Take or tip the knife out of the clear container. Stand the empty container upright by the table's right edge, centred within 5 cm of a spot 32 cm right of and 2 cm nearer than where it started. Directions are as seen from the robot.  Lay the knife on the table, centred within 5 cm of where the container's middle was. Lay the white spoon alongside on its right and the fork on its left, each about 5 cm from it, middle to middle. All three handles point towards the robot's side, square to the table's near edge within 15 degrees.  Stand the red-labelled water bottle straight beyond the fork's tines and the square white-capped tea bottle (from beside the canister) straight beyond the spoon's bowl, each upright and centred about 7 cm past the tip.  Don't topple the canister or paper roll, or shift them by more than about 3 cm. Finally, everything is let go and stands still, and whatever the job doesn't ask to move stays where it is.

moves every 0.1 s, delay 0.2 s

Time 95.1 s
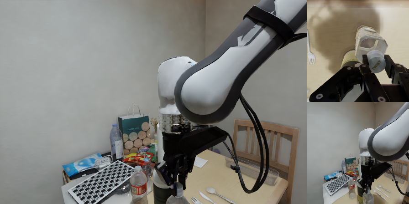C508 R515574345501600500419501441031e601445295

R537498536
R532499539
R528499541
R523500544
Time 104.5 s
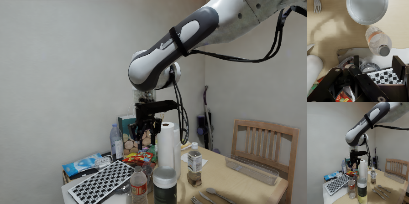C508 R490562388500600502419501441057e579460314

R482505500
R482505500
R484506502
R486506503
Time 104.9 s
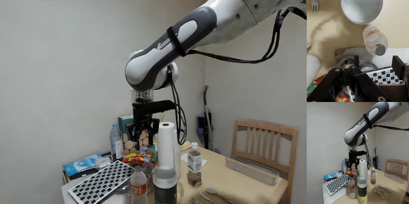C508 R488562386500600502419501441057e578460314

R488506504
R490505505
R490505504
R491504504
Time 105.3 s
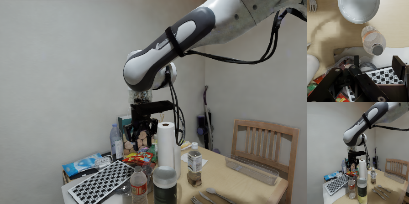C508 R487562386500600502419501441057e578461314

R493503504
R496502503
R499500502
hold
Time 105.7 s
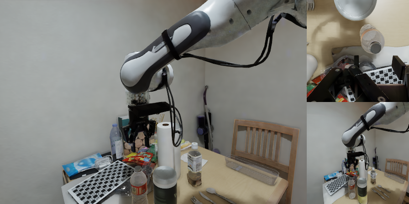C508 R485563387500600501419501441057e576463316

R502498499
R502498499
R502499498
R502499498
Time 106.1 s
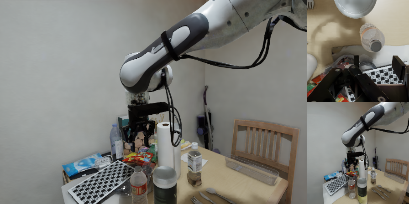C508 R484564387500600501419501442057e575463317

R502499498
R502499499
R502499499
R502499499
R499509497
R497518495
R494531493
R491539494
R490536497
R490534500
R491529501
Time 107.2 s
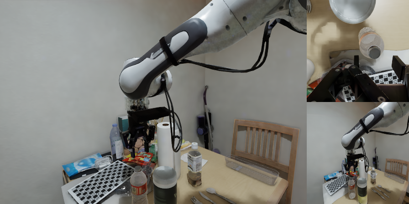C508 R484570385502600500419501441057e574465317

R492526502
R493519502
R494517502
R494516503
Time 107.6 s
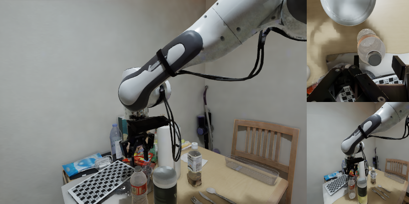C508 R483577384502600499419501441057e572467318

R494516503
R494517503
R494514502
R494515502
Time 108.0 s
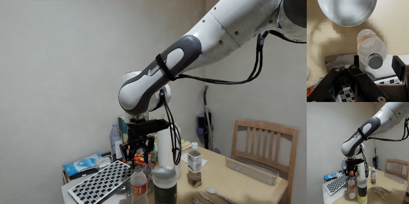C508 R483580384502600499419501441057e571468319

R494515502
R494513503
R494511503
R494509503
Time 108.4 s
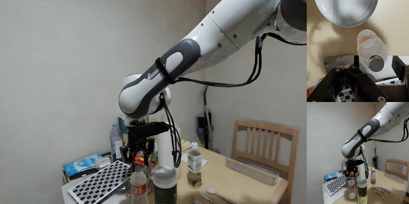C508 R483582384502600499419501441057e571469319

R494508503
R494507503
R496507502
R498505501
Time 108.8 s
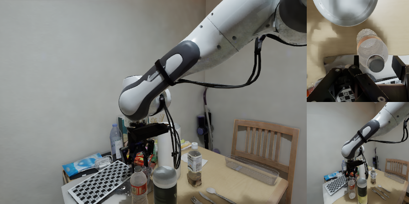C508 R482583384501600500419501441057e570469320

R500503501
hold
R501499502
R501498502
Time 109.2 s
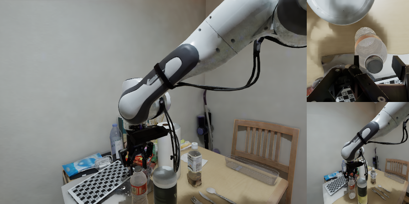C508 R481585384500600501419500441057e570470320

R501498501
hold
hold
hold
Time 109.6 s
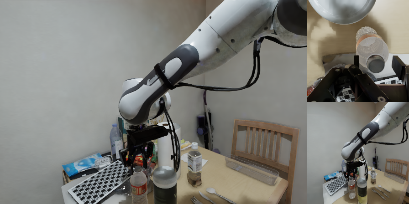C508 R482585385500600501419501442057e570470319

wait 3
R500498500499500500460
R500498500499500500460
R500498499499500500460
R500498499499500500460
R500499499499500500466
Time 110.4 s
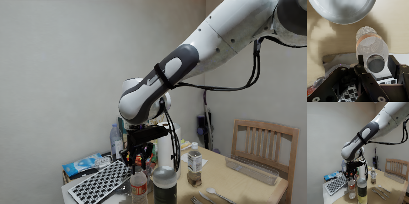C508 R482585385500600501419501442034e570470319

R500499499499500500470
R500500499499500500470
R500500499499500500471
R501494499
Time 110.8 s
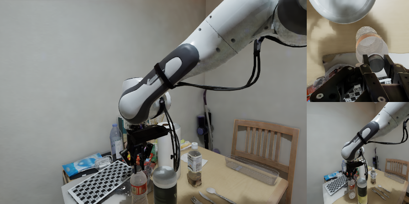C508 R482585385500600502419501442029e570470319

R500487499
R501479499
R501473499
R501479498
R502488498
R502496498
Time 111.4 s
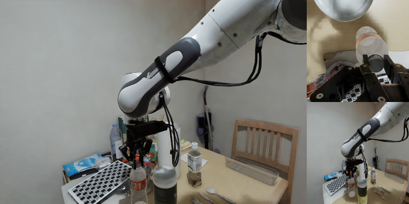C508 R481579385500600502419501442029e571468319

R502502498
R502503499
R502503499
R501503499
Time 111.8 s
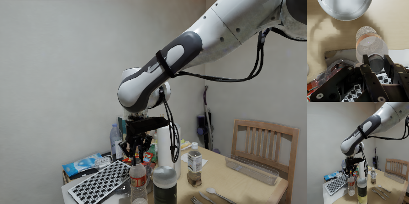C508 R481576385500600502419501442029e572467318

R501502499
R500502499
R500502499
R499502499
R499502499
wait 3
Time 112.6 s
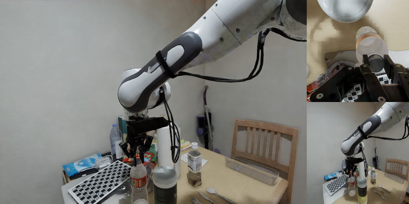C508 R482577385500600501419501442029e572467318

hold
R502500509
R505500518
R515500528
R522500536
R519499531
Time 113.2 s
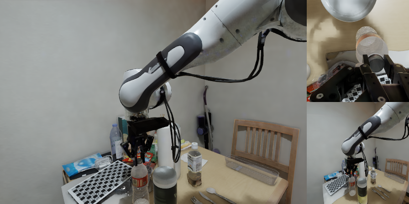C508 R483577387500600501419501442029e572467319

R524499529
R528499526
R533499525
R540499524
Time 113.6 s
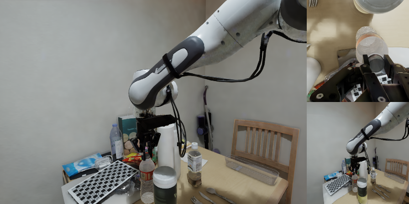C508 R491577396500600500418500442029e575467322

R544497522
R545495521
R532493513
R532493512
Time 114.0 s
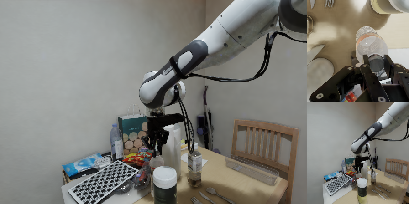C508 R502579404501600499419500442029e578467325

R534493513503499501490
R536494514503499501490
R539495517
R537496517
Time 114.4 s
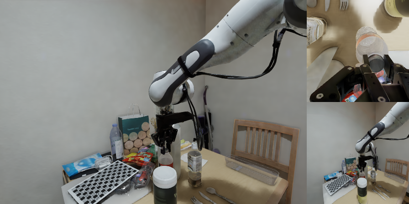C508 R512579409501600499419500442029e582465325

R531496514
R525499511
R520502509
R516503507
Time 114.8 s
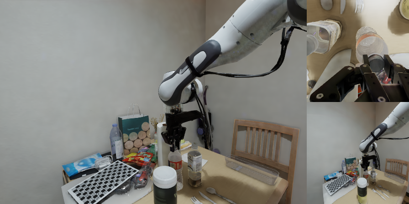C508 R524579414502600499419501442029e585463326

R512502506
R507503504
R504504503
R502506502
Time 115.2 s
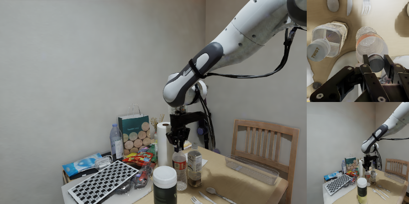C508 R527581416502600499419501442029e586463327

R501505503
R501505503
R500505504
R500506505
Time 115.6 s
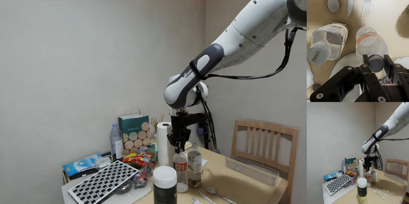C508 R528582415501600499419501442029e586463327

R500506505
R499505505
R499503505
R499502505
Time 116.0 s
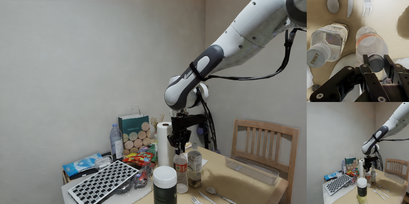C508 R528584415501600499419501442029e586463327

R499501505
R499501505502499502528
R500501504502500501528
R501501503501500501528
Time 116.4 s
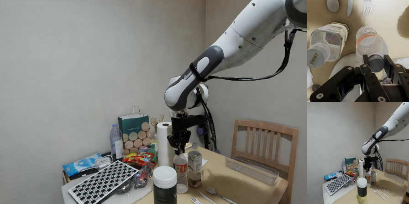C508 R528584415501600500419501442029e586463327

R501500502500500500520
R500500500500500500511
hold
hold
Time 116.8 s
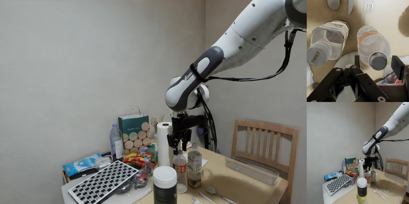C508 R528584416500600501419500442056e586463327

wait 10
R500488500
R500476500
R500458500
R501441499
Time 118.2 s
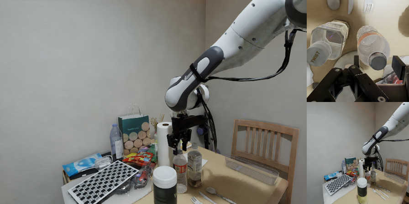C508 R528584416500600501419500441057e586463327

R506434496
R510434495
R518444493
R524454492
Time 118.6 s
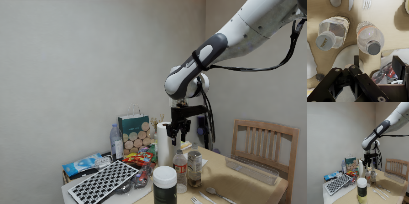C508 R527571417498600502419500442057e589459324

R525469493499499497500
R524481493499499497500
R522489492499499497500
R521493492498499497500
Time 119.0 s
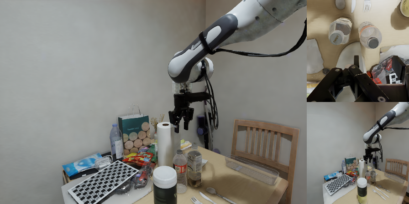C508 R531558417498600502418499442057e593455319

R519493492498498497500
R519493493499498497500
R519492493
R518492492
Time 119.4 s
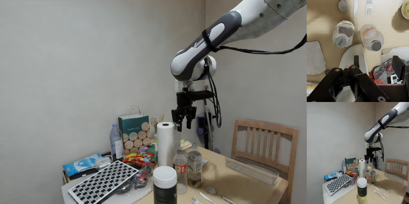C508 R534557417498600502418499442057e595454318

R516492493
R514493494
R512494494
R512495495
